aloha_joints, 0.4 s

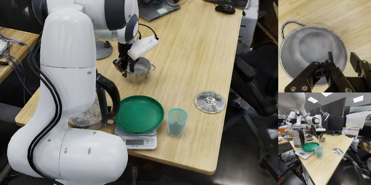R joints -4 31 -3 -110 4 142 -60, 623 -76 47, 1 0 -100, -76 65 -1, 40. Camera -407 -173 918, 72 4 -69, 5 -100 0
[-0.073, 0.546, -0.046, -1.925, 0.066, 2.478, -1.041, 0.45]

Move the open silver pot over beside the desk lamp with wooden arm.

[-0.073, 0.377, -0.049, -1.916, 0.055, 2.289, -1.042, 0.90]
